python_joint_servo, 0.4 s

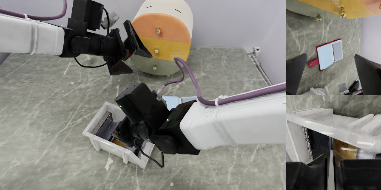R joints 55 99 47 4 11 80, 242 43 46, 54 44 -72, -30 -71 -64, 8. L joints -25 115 81 0 26 -46, 444 -10 143, 50 -71 -49, -14 -62 77, 91. Camera -14 -20 501, 66 -1 -75, 1 -100 3
right.servo_j([0.961, 1.734, 0.828, 0.075, 0.189, 1.404])
right.gripper.move(0.008)
left.servo_j([-0.440, 2.002, 1.418, 0.004, 0.450, -0.801])
left.gripper.move(0.091)

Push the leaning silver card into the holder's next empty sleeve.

right.servo_j([0.959, 1.688, 0.827, 0.063, 0.187, 1.404])
right.gripper.move(0.000)
left.gripper.move(0.092)
